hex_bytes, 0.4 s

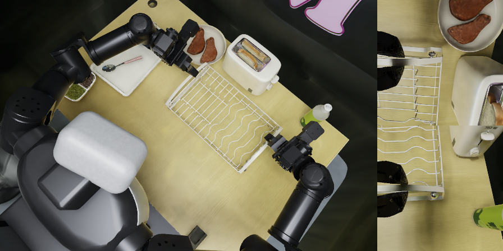R 314 1072 239, 0 92 40, 68 29 -67, 12. L 20 1073 520, 40 92 1, 70 -30 -65, 13. Camera 1228, 0 96 27, 100 0 0

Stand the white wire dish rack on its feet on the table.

8A984C93F7CE81A875FFF8B47B394082B80A78DFFF
